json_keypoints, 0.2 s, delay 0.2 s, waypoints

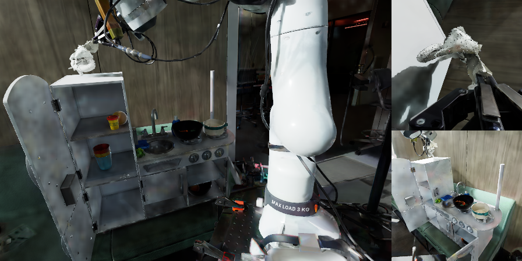R 775 -112 541, 93 10 -35, 35 5 94, 9. Camera 17 516 418, 42 -85 -31, -90 -43 -4
{"arm": {"points": [663.2, -123.6, 583.4, 769.8, -112.3, 527.4, 780.0, -111.0, 554.7]}}

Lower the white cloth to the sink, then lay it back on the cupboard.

{"arm": {"points": [623.8, -141.8, 516.8, 725.1, -133.5, 452.2, 734.4, -132.9, 469.9]}}
